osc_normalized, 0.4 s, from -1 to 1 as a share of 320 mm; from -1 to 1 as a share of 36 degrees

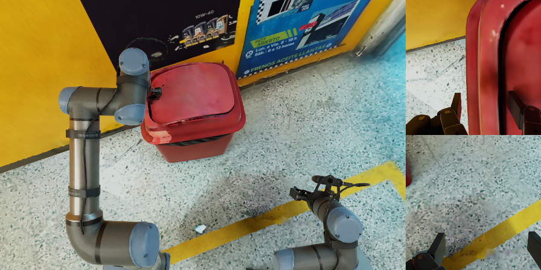R 378 -367 414, 47 0 -89, -1 -100 0, 88. L 587 281 524, 14 17 -98, 33 -94 -11, 54. Camera 139 -19 1381, 38 6 -92, 16 -99 0

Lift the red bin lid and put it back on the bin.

[0.000, 0.000, 0.000, 0.000, 0.000, 0.000, -1.00, 0.010, 0.003, -0.068, 0.000, 0.000, 0.000, -0.24]
